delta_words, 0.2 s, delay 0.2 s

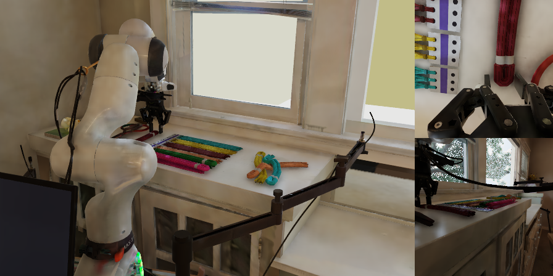R -212 496 1591, 1 100 0, -93 1 38, 42. Camera 513, 0 32 95, 100 -1 0

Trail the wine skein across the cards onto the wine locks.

R left 5 down 2 near 7 tipaway 0 open 1
